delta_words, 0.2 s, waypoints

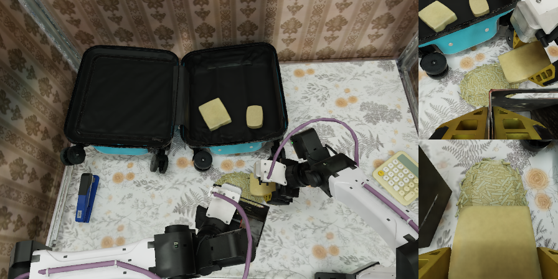R 82 805 233, -62 78 7, 6 -4 100, 65. L -24 697 156, 28 65 71, 93 -1 -36, 2. Camera 898, -9 90 42, 100 10 0

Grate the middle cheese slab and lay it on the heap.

R left 61 up 5 away 15 tipnear 1 ccw 6 tipleft 12 close 1 L left 2 down 8 near 4 tipnear 1 cw 1 tipleft 3 close 2
